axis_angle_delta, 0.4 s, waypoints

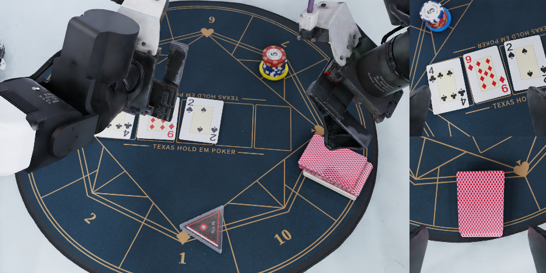R 313 -155 137, 24 48 -84, 87 -49 -3, 85. L 352 121 164, 86 -20 -47, -28 -95 -11, 80. Camera -127 16 731, 56 2 -83, 4 -100 0

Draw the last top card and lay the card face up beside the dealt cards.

right position: 0.1 -0.1 -0.2; rotation: -0.93 0.37 -0.04 0.3; gripper: 8.6
left position: 0.7 1.6 2.2; rotation: -0.63 0.13 0.77 9.0; gripper: 8.6
